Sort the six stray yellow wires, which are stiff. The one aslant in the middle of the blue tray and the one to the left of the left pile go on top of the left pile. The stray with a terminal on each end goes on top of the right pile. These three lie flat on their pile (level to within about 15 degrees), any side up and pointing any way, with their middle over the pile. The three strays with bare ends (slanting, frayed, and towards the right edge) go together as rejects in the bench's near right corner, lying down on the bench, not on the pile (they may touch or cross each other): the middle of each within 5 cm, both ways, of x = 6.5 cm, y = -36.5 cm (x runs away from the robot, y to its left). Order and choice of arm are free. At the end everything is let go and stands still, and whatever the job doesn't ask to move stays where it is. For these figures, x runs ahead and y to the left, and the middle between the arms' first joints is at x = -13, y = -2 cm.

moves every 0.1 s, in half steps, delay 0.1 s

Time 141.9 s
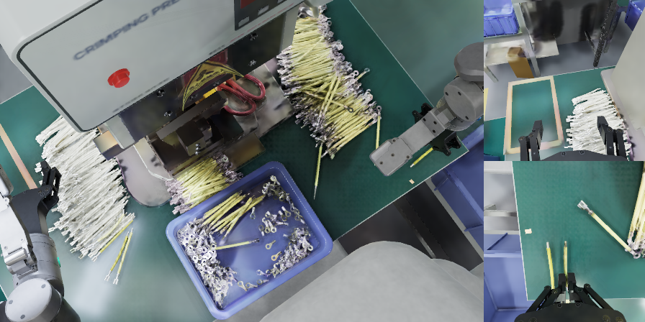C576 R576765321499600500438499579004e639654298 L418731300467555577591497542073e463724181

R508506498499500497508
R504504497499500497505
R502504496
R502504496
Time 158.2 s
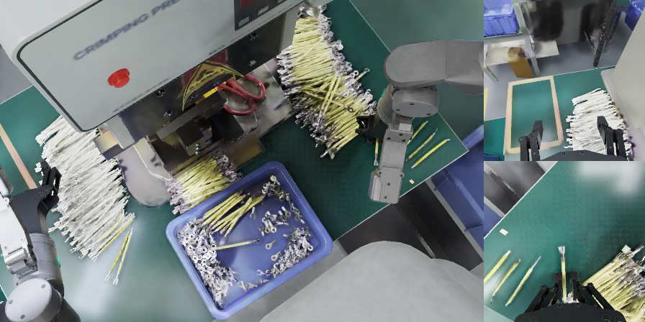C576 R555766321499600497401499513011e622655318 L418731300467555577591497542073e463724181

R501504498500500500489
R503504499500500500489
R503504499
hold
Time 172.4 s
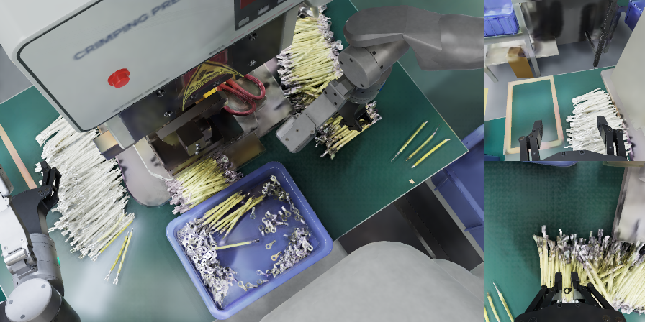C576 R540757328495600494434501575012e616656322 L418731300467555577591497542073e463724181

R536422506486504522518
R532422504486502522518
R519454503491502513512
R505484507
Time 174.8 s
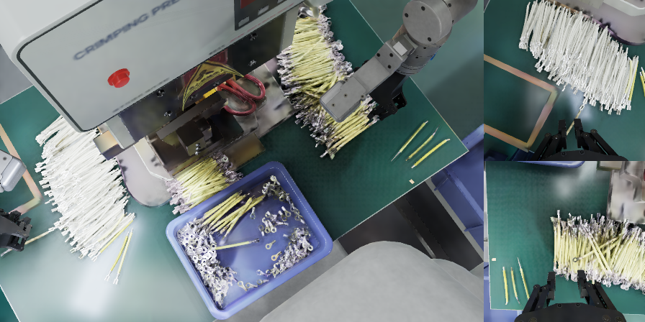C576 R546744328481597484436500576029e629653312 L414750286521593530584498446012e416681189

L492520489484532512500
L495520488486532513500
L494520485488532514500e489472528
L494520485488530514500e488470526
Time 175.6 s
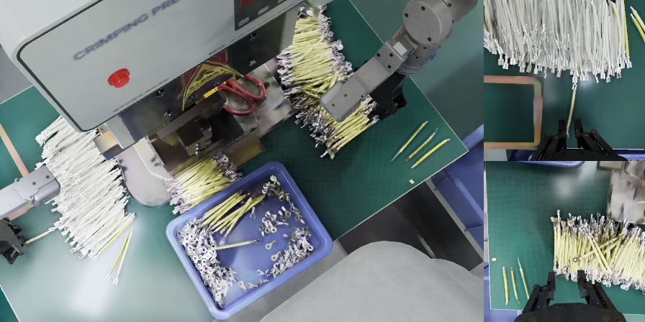C576 R546744328481597484436500576029e629653312 L412757281512599508558499419012e413675198

L498508495496512507500e493474512
L492506493494516511500
L495508493493524512500
L499510493494522511500
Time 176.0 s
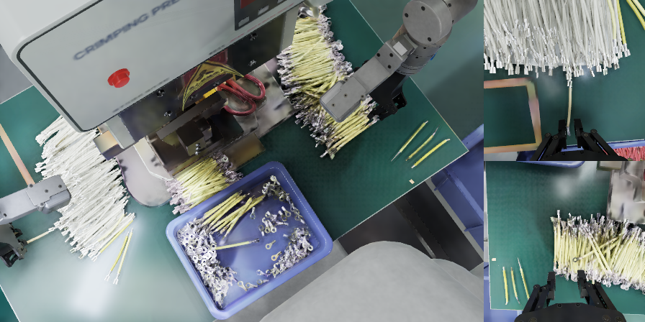C576 R546744328481597484436500576029e629653312 L411759279506600502548499412012e413672200

L502506496497512505500
Le497486505
Le497486505
hold
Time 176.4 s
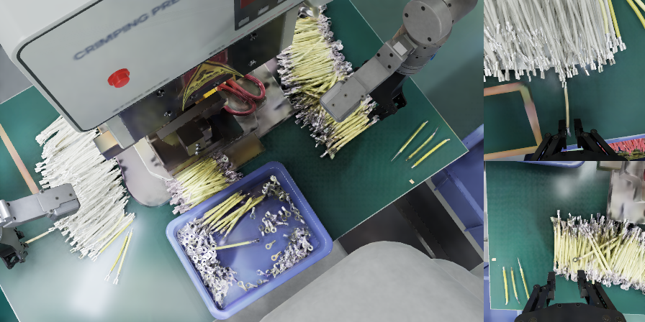C576 R546744328481597484436500576029e629653312 L411760279504600501544499410012e412671201

hold
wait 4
L504504502
L507508504
L507510504
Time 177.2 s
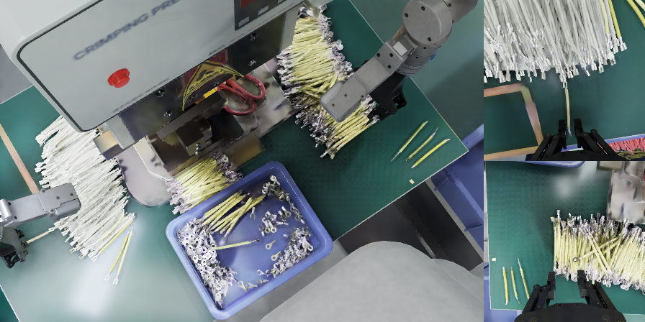C576 R546744328481597484436500576029e629653312 L411760280503600501543500410012e412670202

L508512502
L506514501498502499500e497484514
L504514500e497480514
L495510502
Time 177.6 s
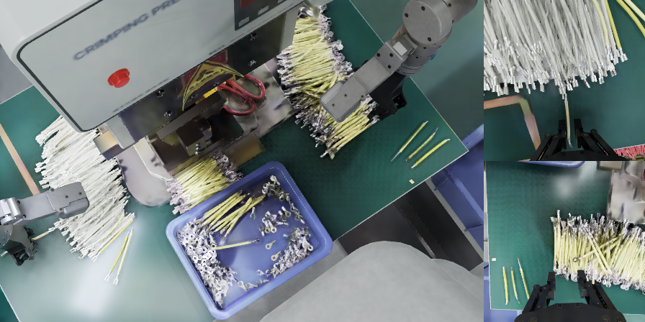C576 R546744328481597484436500576029e629653312 L414762280505600501542499409012e412670204

L497512501
L496510498
L497508496
L499508497e499488506
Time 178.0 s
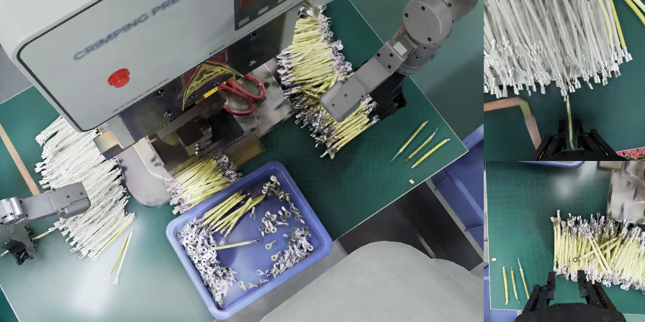C576 R546744328481597484436500576029e629653312 L413764281504600501541499409012e412669205

L499510497e498486508
L494506499
L494506499
L496508500
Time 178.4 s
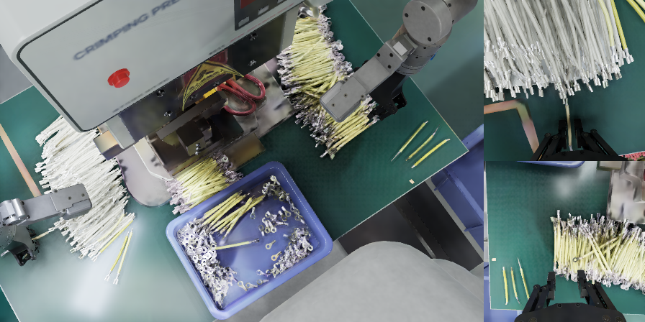C576 R546744328481597484436500576029e629653312 L414766280504600501541499409012e412668206

L496510498
L499510497
L500500500
hold
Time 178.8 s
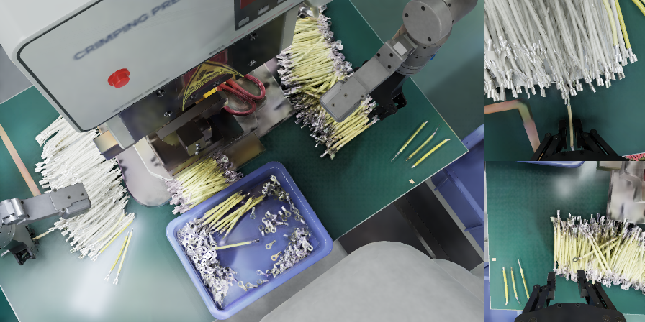C576 R546744328481597484436500576029e629653312 L413766281504600501541499409011e412668207

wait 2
L498504499
L498506499
L498506499500500500489
L498506499500500500489
hold
L498502499
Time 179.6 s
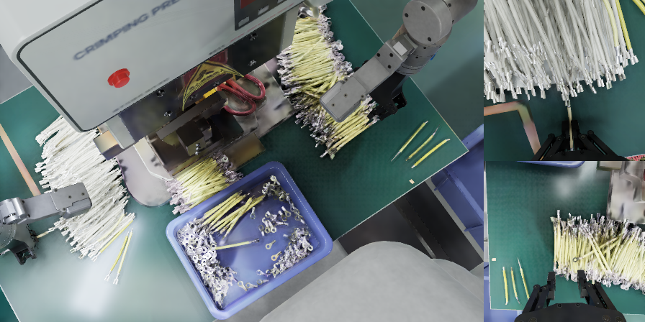C576 R546744328481597484436500576029e629653312 L413766281504600501541499409004e412668207

L498490499e497480501
L498480499e496474500
L497462501
L497450501
L496466503
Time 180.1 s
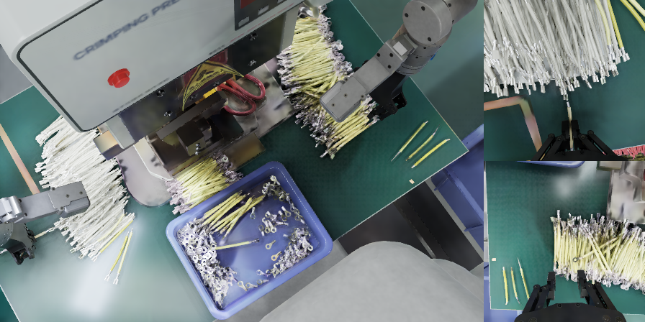C576 R546744328481597484436500576029e629653312 L414762280504600500541498409004e412664207

L498486504
hold
hold
hold
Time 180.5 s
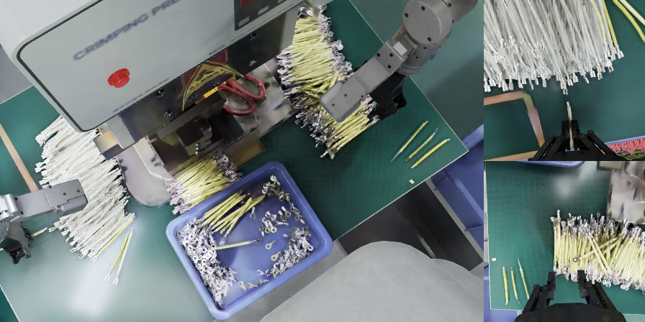C576 R546744328481597484436500576029e629653312 L413759281504600501541499409004e411663206

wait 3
L527496508502512501497
L556492515502524501497
L551494512500520500497
L552500510500518500497
L555506512500518500497
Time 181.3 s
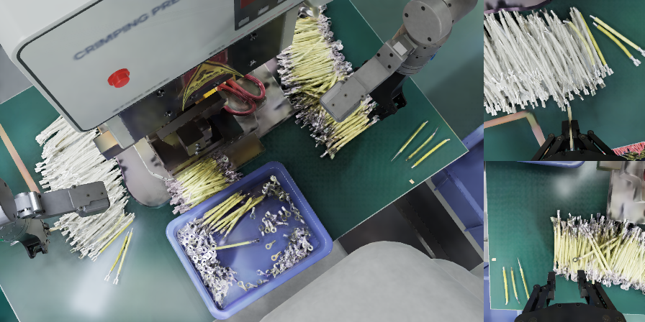C576 R546744328481597484436500576029e629653312 L422757283504600501530500405004e412662208

L560506512500518500497e504486534
L545506509499514502497e504482530
L520502504499510502497
L516510504500508500497
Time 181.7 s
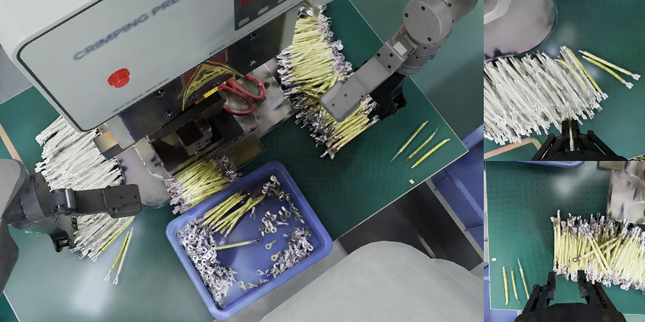C576 R546744328481597484436500576029e629653312 L432758285504600500519500402004e412660213

L519514503500510500497
L521516503500512500497
L518514501500510500497
L516514500498508499497e504490518
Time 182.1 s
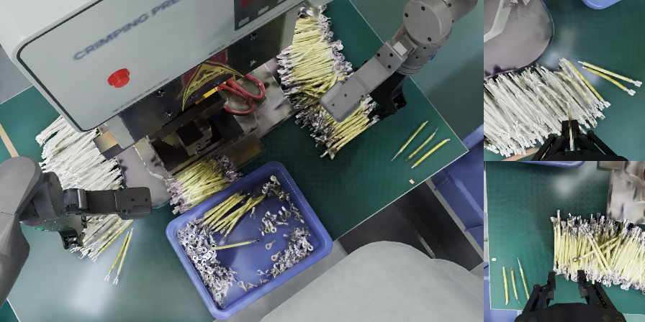C576 R546744328481597484436500576029e629653312 L435760286504600501514500401004e413661215

L513512500498508499497e504488518
L507510504499506502497
L508510502501506503497
L506508501
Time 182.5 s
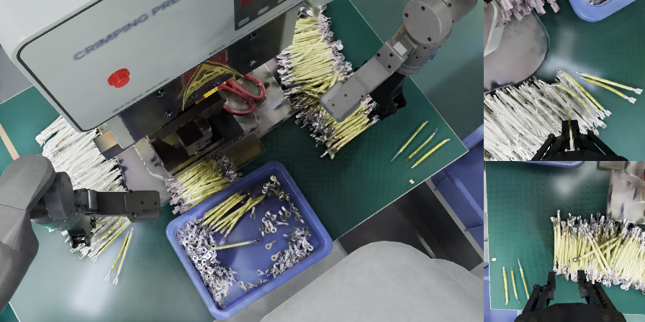C576 R546744328481597484436500576029e629653312 L438762287504600500509500400004e413660218

L504506497500502500514
L501506498500500500508
L501506498498500499505
L501504498e502492505
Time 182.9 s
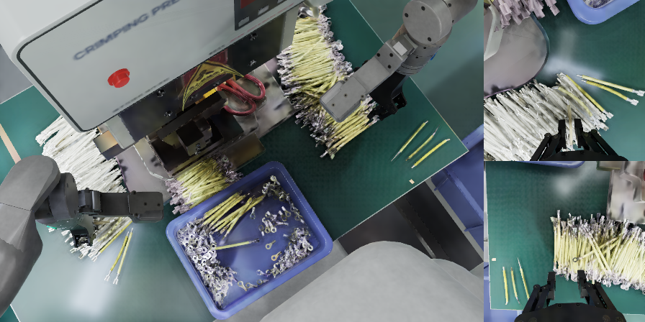C576 R546744328481597484436500576029e629653312 L439762287504600500508500400012e414660219

Le502492505
hold
hold
hold
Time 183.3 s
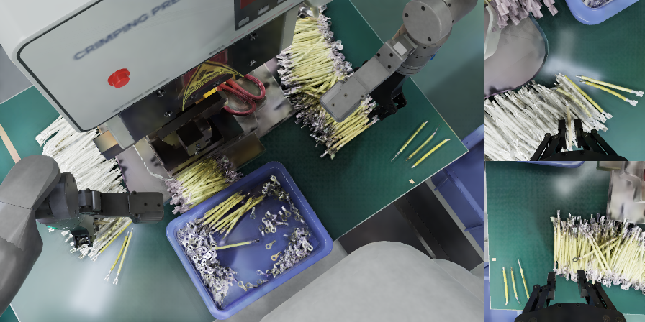C576 R546744328481597484436500576029e629653312 L439763286504600500508499400012e414659219

hold
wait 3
L500486500
L500472500
L526468487
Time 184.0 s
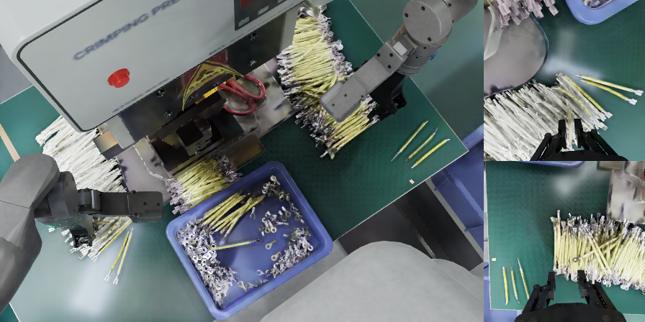C576 R546744328481597484436500576029e629653312 L439760286504600499508499400012e414658219

L550468475502496501500
L545478477
L546482482
L557482479500496500500
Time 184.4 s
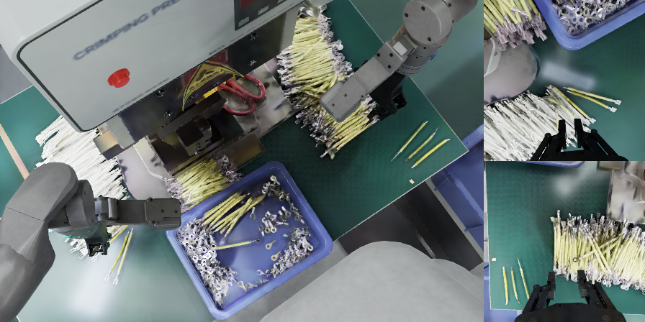C576 R546744328481597484436500576029e629653312 L447756282503600500510500401012e413656217

L571480475
L546486486
L546494491501500498500
L560498490e508504527
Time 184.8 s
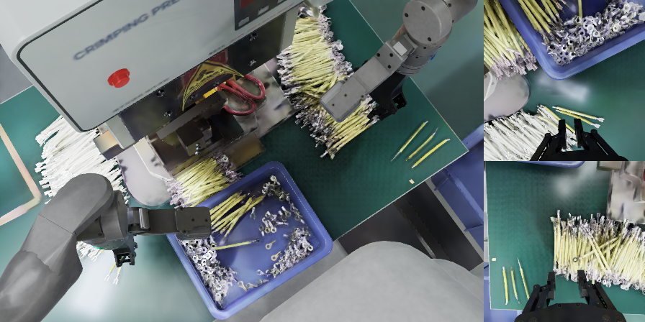C576 R546744328481597484436500576029e629653312 L456753279503600500512499401012e413656219

L578500483500498500500e510508535
L548500487
L550500491
L564500496501498498500
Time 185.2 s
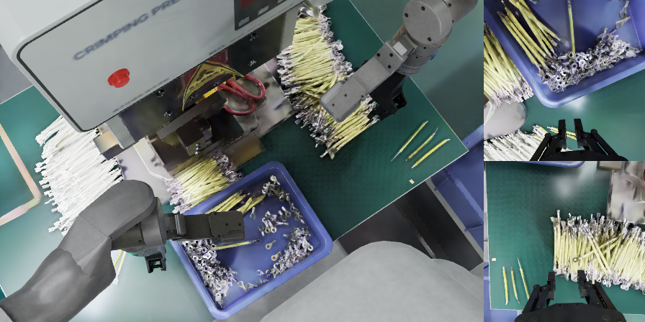C576 R546744328481597484436500576029e629653312 L468753277503600500514500401012e415658224

L581500494499498497500
L550500496
L550504500
L557506504500498500500
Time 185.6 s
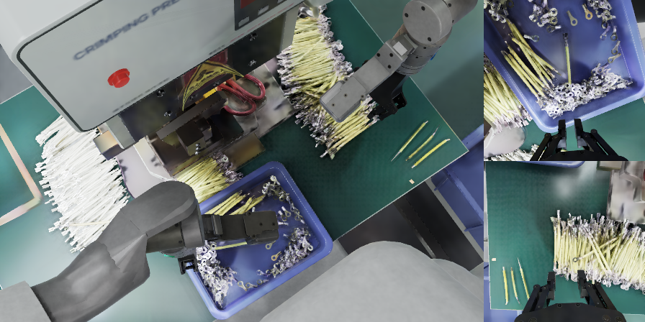C576 R546744328481597484436500576029e629653312 L480753276503600500516500401012e419663232

L564506503501498498500
L551506503
L528504499e514500524
L520508502498498499500e514490524
